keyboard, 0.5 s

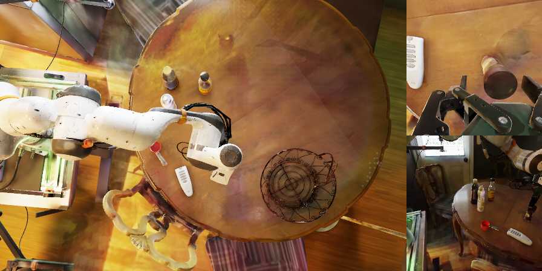R 79 1336 49, -2 100 0, 91 2 42, 87. Camera 1444, 0 99 12, 100 0 0

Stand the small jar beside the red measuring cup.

-
